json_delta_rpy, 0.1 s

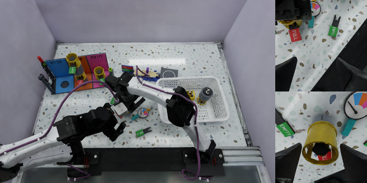R 246 72 77, 19 -12 -97, -72 -70 -5, 75. L 115 109 163, 44 -60 -67, -79 -62 3, 79. Camera -165 19 967, 49 -1 -87, -1 -100 0

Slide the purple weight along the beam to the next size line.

{"right": {"position": {"x": -0.6, "y": -0.6, "z": 11.7}, "rotation": {"roll": -0.2, "pitch": 0.1, "yaw": 0.0}, "grip": 0.89}, "left": {"grip": 0.93}}
